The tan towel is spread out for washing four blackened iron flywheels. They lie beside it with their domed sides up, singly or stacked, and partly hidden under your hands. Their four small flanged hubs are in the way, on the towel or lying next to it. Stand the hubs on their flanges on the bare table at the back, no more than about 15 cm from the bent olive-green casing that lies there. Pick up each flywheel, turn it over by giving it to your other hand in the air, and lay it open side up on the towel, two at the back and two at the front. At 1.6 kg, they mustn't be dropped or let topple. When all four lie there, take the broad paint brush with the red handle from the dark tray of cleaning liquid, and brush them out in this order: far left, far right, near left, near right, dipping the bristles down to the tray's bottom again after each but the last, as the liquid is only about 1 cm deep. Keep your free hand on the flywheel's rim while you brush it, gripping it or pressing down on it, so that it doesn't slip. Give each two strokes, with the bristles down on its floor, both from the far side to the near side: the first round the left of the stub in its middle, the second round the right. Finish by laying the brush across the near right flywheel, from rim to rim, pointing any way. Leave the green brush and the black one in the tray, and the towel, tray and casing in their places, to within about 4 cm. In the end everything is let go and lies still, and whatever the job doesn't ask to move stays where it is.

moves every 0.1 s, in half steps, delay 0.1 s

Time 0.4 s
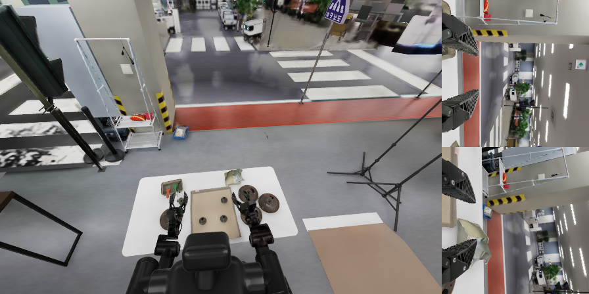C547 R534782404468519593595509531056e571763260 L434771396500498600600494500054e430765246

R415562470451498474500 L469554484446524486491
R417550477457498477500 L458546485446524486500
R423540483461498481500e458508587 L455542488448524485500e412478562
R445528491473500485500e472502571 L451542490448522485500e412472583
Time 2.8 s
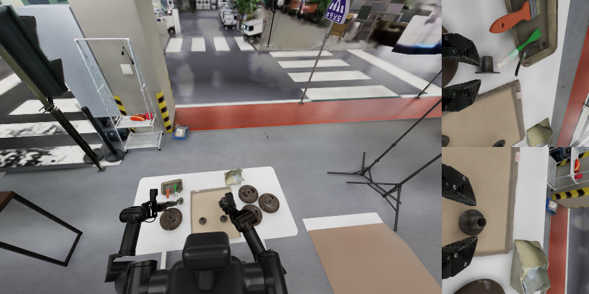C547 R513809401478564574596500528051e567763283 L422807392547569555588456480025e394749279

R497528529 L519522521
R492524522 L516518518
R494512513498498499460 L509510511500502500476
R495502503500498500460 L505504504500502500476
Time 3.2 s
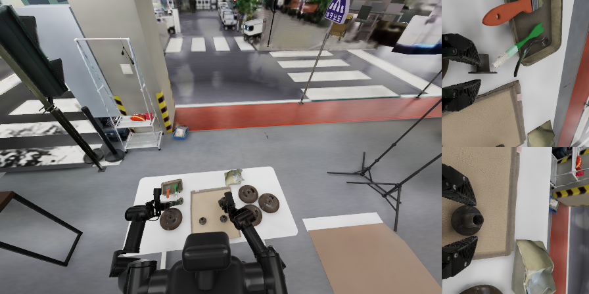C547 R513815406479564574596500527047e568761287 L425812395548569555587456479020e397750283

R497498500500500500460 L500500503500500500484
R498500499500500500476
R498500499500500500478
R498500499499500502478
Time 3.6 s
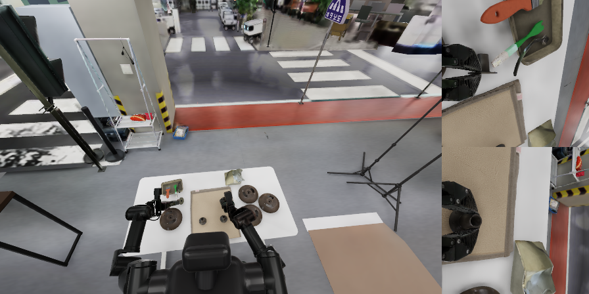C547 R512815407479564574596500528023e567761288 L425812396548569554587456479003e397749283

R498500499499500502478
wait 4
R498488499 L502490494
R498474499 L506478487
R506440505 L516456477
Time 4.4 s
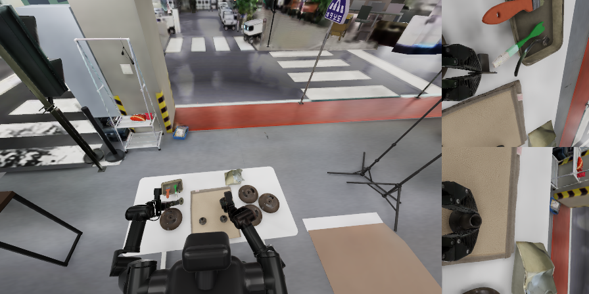C547 R512814406478565573596501528023e567761288 L426811395547570554588456480003e397750283

R509414511 L520440473
R536416538506508500490e517486533 L532446490509510511498
R559434555506512500490e522482539 L540456508516518521498
R593466573503516497490 L562460526523530535498
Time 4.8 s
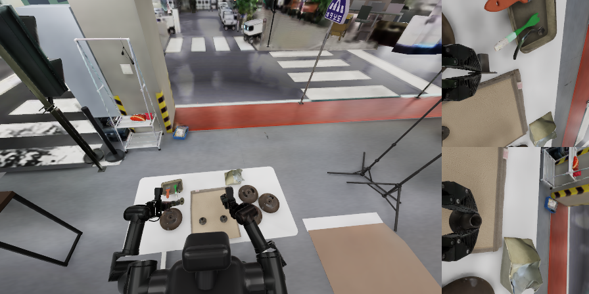C547 R515801408480565574597501526023e569760292 L430802391546570554589461475003e396750280

R607484584501520498490 L575458542528538544498
R616494589501522498490 L588460551531544550498
R616492589503522500490 L588466553533544551498
R616492589503522500490 L593476557531546550498
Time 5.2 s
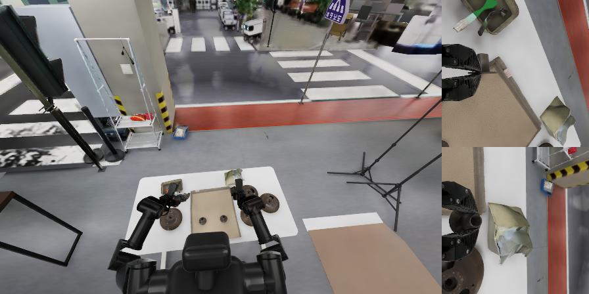C547 R535799424490565576599500513023e572755300 L442796400535573558586498449003e396746288

R616492589501522498490 L592484562530546551498
R616492589501522498490 L585496566529544553498
R614490591501522498490 L587504568528544550498
R602502578501518498490 L586510569528542550498
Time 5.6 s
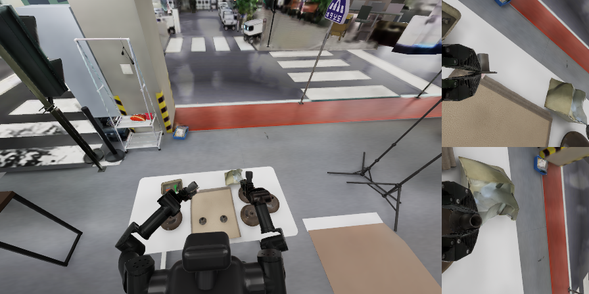C547 R557800440501565576600500499023e572749311 L458794414527571565560540431003e400740303

R587510568502516501490 L581512571527542552498
R553546539500510500490 L581512571527542552498
R526570522 L574510573529540553498
R505574504 L568516565525538547498
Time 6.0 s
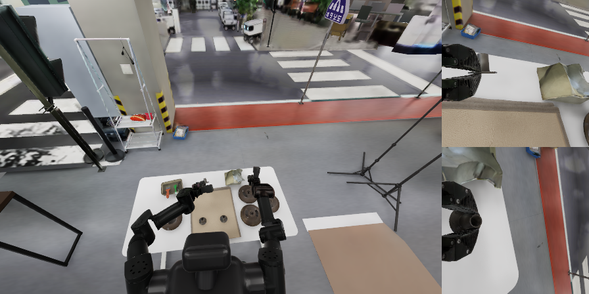C547 R571805452507564577600500490023e570741321 L474796429521566572519570431003e412734316

R506556500 L561520561524534543498
R503532505 L534538547517520530498
R500524503 L521554528507510516498
R502508504501502498520 L503552513502504507498
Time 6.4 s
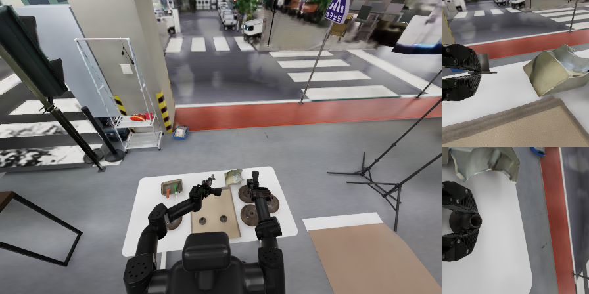C547 R571816452507564576599500490023e566739324 L486802439521560577487580441003e427731323

R503504500500502500520 L499540504
R503502497498500499518 L497522503
R503500500500500500508 L503508500
R506500500
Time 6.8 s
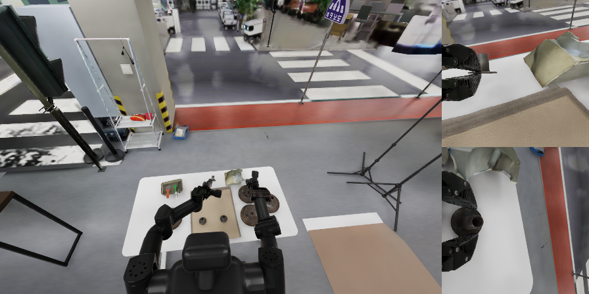C547 R571817452508564576599500490041e565738325 L485808441520560577485580442003e433733323

R506500500
R506500500
hold
hold
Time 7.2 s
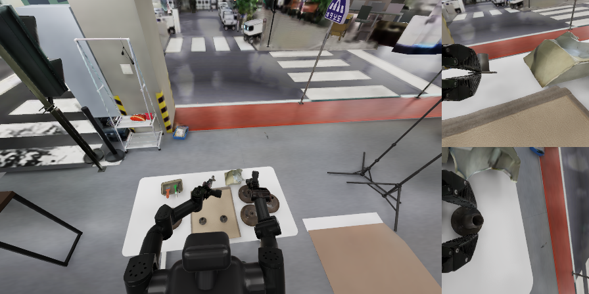C547 R572817452508564576599500490042e565739324 L486808441520560577485580442003e434733323

hold
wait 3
R498486499 L497512495
R500472494 L496524489
R497440487 L493530489
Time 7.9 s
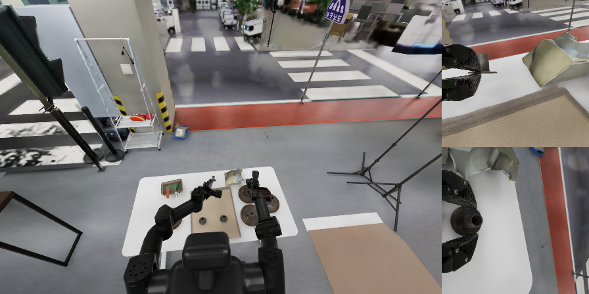C547 R572815452508564576599501489042e567740323 L486809440521560578485580442003e434733323

R497416479 L494526495
R482418462501494498500 L497514500499500502514
R471438444501490498500 L497506500499500502510
R448474412501484498500 L497508497500498500508
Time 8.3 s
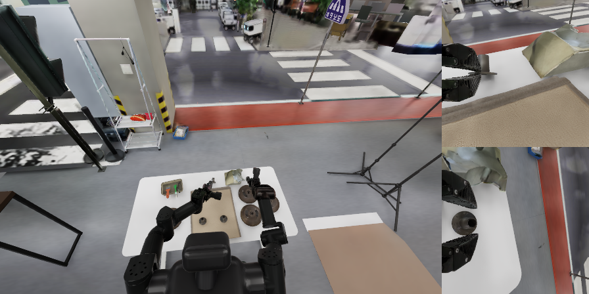C547 R569801446506564576600500491042e574745314 L486813439521560577485580442007e435735322

R435492393501480498500 L497514495
R428508377498478499500 L495522491
R430506376498476499500 L493522489
R428504377500476500500 L493514484
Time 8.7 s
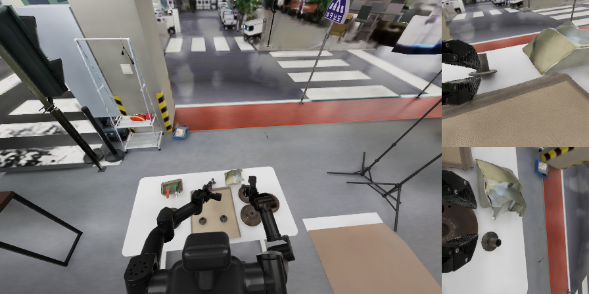C547 R556798425495564577600500506042e580753298 L485816438520560578486580442012e435736321

R428506377498478499500 L494506479
R427506376498478499500 L492502478
R427504376500476500500 L495502478
R426506373498476499500 L496504486
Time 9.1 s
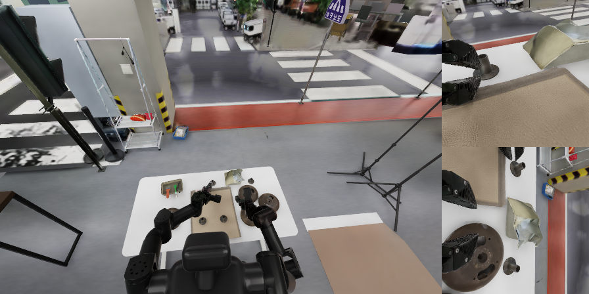C547 R541797402483564575598500521042e586756280 L484816435520560578486580442012e432737320

R424506373498476499500 L498504493
R422512375498482499508 L497504497
R425518374498488499508 L496506499
R430524384497492500507 L494506498
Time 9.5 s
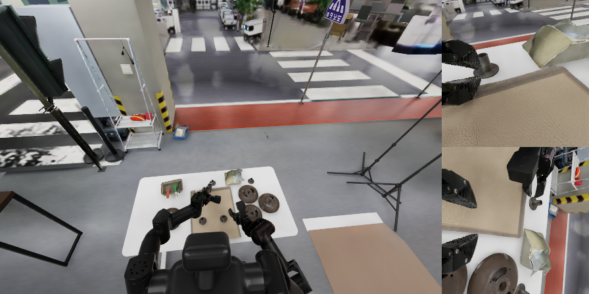C547 R527798378474564573594499534045e590755265 L484816434521560578486580442012e430737320

R438526396 L497504497
R455520426 L498502499
R466514448
R487504478
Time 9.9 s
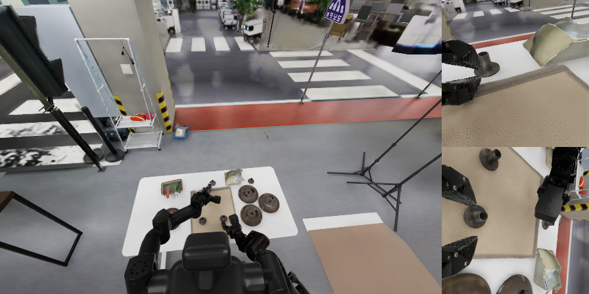C547 R517802361472564571593499537050e589754254 L484816434520560577486580442012e430737319

R493502489
hold
hold
R495508506 L497490495
R493518512 L496478489
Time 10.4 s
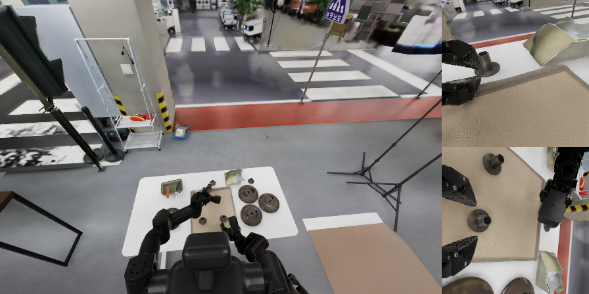C547 R516803359472564571593500537050e589754253 L484816433520560577485580442012e429737319

R487534528 L488448474502502501534
R482546537 L481424460503504500534
R482542537 L454416446507510495526
R483536533 L432420435511514493509
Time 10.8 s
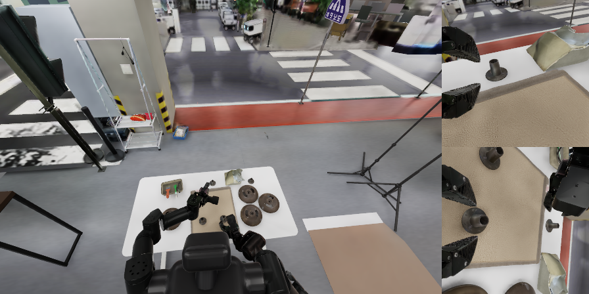C547 R513810365472564571593500537050e586757257 L479806427521560577484580443040e415735316

R487524528 L410426433511512496500
R488520524 L417428428512514495500
R494510513502500501460 L417428428512514495500
R496504505502500501460 L411432428509512495500
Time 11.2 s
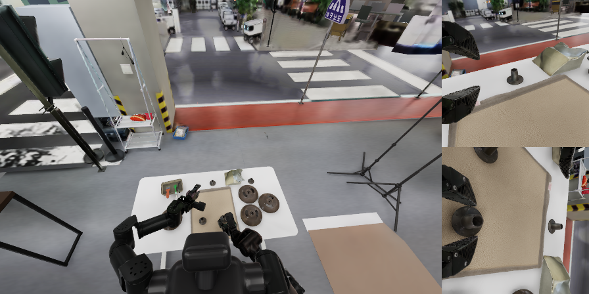C547 R511815370472564571593500537046e583759261 L462792413530552580481585451045e389727303

R498502499500498500460 L425436437509512495500
R500504497498498499477 L433444446508510496500
R500502497498500499479 L454462461505506497500
R500502497500500500479 L470474477504504498500
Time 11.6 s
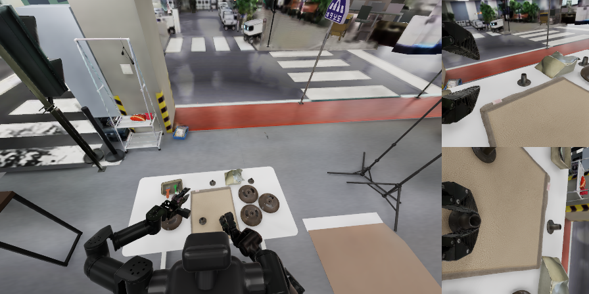C547 R511815370472564572593500537022e583759261 L447781401538547580480588458045e374717288

R500502497499500502479 L492486488
L497492497
L503494500
L502496501
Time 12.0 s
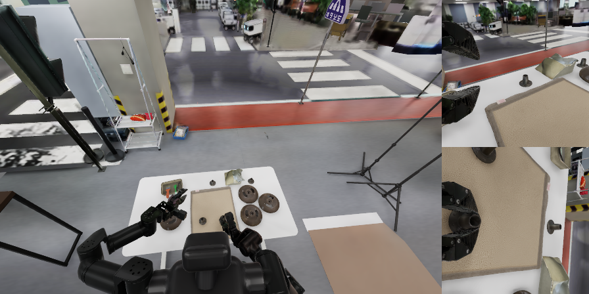C547 R511815370471564571593500537022e583759261 L445779399539546580480589459045e371715284

hold
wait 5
R500488500
R500474500
R504438508
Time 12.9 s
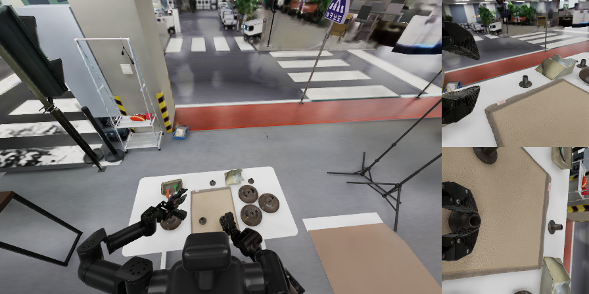C547 R511814369471565570593501537022e583759261 L445778399539546580480589459045e371715284

R507406519
R531408550507508501490
R553430571507514501490
R579460592506520500490
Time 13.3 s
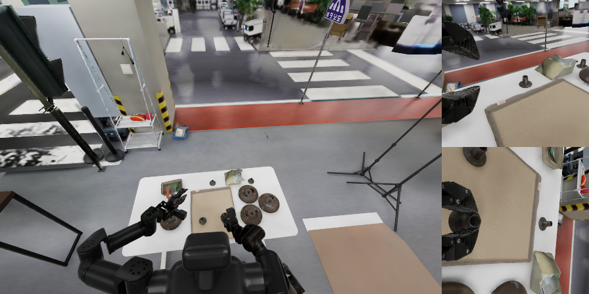C547 R515802372473566570594501535022e582759264 L445778399539546580480589459045e371715284

R593476607506522500490
R602486612504522501490
R602486612504522501490
R602486612504524501490
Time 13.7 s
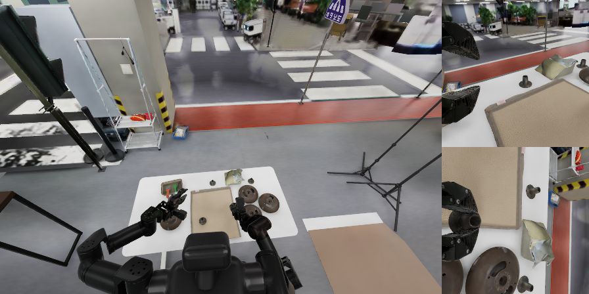C547 R533800391483565574598500522022e581759273 L445778399539546580480589459045e371715284

R599484612504524501490
R599484612504522501490
R599482612504522501490
R600482611503524500490
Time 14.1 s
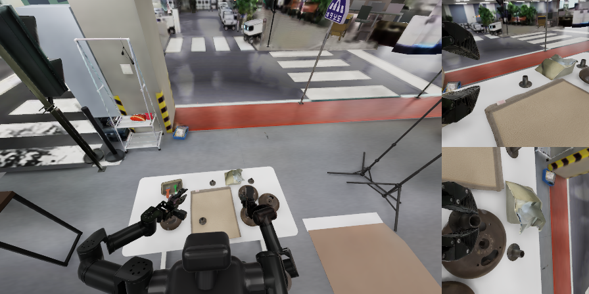C547 R552801411495566575600500507022e581757286 L445778399539546580480589459045e371715284

R601482613504524498490
R598480614506522500490
R598482611504522501490
R587492599504520501490
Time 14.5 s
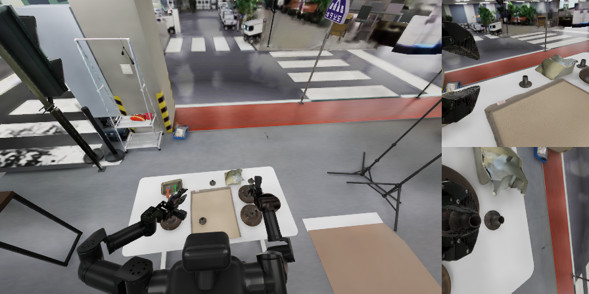C547 R573801431507565575600500491022e579752301 L445778399539546580480589459045e371715284

R576498590504516501490
R543534557503510500490
R524558533503506500490
R503568513
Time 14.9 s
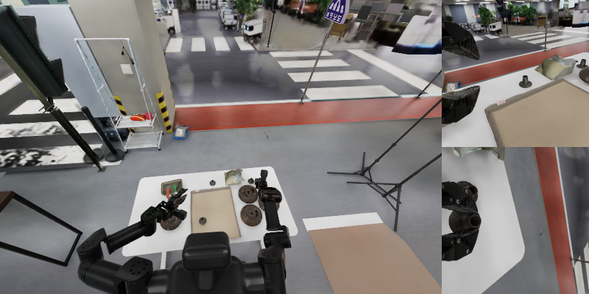C547 R586806445514564575598500482022e576745314 L445778399539546580480589459045e371715284

R502554507
R499526510
R498516509
R499506507501500498520
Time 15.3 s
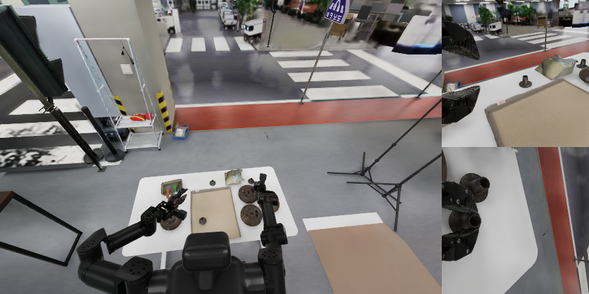C547 R586816445514564575598500481022e573744317 L445778399539546580480589459045e371715284

R499504502498500499520
R498504499500500500518
R500492506503500500508
R500492506
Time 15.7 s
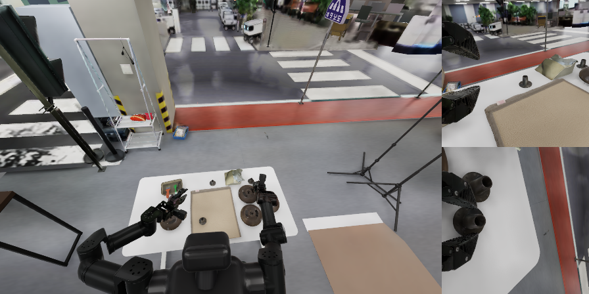C547 R586818445515565575598500481040e572743318 L445778399539546580480589459045e371715284

R499490507
R499492507
R500492506
R500496503
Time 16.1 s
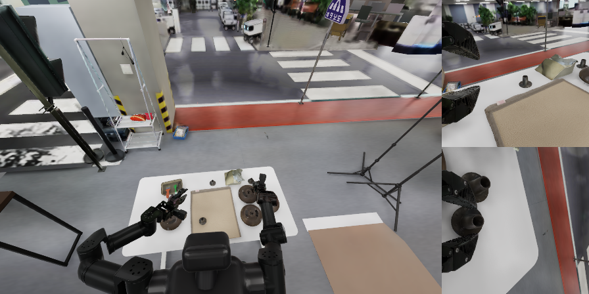C547 R586817446515564575598500481041e572743318 L445778399539546580480589459045e371715284

hold
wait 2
R500486497
R500472494
R500438487
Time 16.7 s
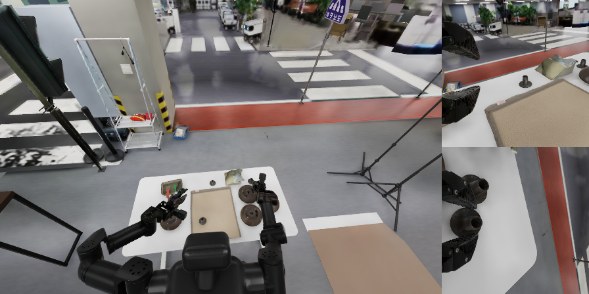C547 R586815446514564575598500481041e573744317 L445778399539546580480589459045e371715284

R500414479
R477418468503492500500
R458440454503486500500
R427478428498478499500
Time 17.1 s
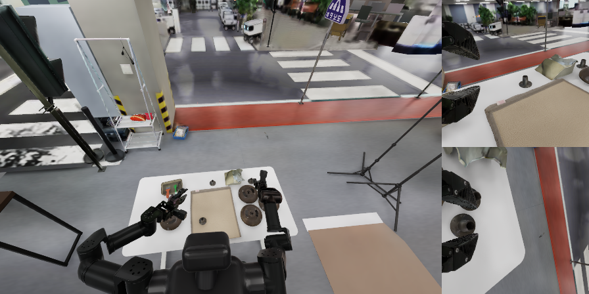C547 R582800441512564576599500485041e578747309 L445778399539546580480589459045e371715284

R406494416500472500500
R394506408500468500500
R392508404498468499500
R389506405498468499500
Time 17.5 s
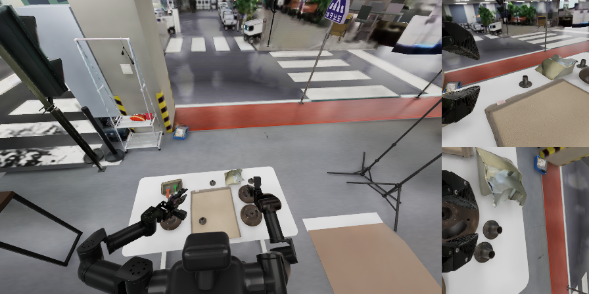C547 R563798425496564577600501504041e583753296 L445778399539546580480589459045e371715284

R388504406498466499500
R389506405498466499500
R391504406500468500500
R388506403500468500500
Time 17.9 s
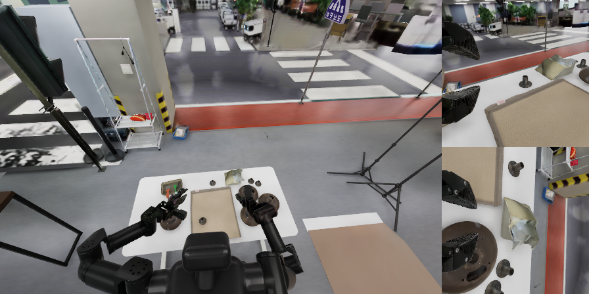C547 R541798407479564574596500527041e586755286 L445778399539546580480589459045e371715284

R388506403498466499500
R388504406498466499500
R390502407498466499500
R388504403499468502500
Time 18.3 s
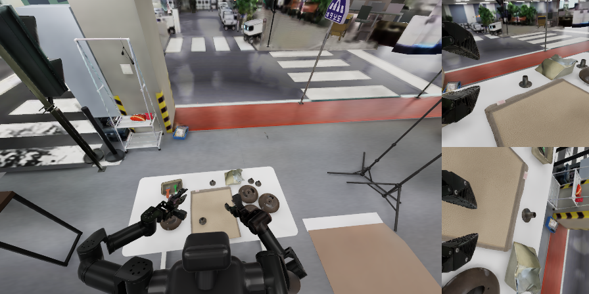C547 R518798389463564568588500548041e589755280 L445778399539546580480589459045e371715284

R389506405500470500500
R388514403500480500509
R388518403497488500509e450528469
R394520406496494502507
